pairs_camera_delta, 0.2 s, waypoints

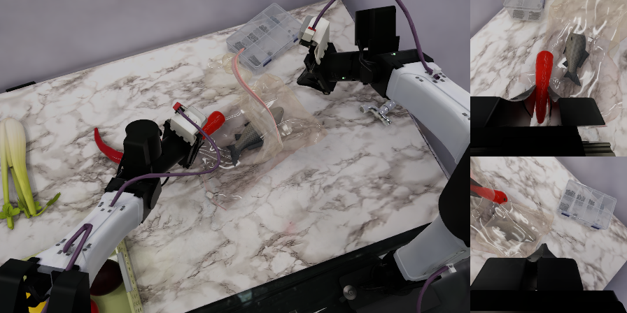R 156 -182 705, -72 -16 68, 43 -87 25, 0. L -95 -45 733, 53 -53 66, 78 60 -14, 25. Camera 743, -1 -33 -95

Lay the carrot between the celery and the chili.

R: position x=-3 y=+10 z=+2 rotation rx=-3.2 ry=-0.6 rz=-0.2 | L: position x=-35 y=-4 z=-19 rotation rx=+2.4 ry=-1.9 rz=-6.6 grip=-25
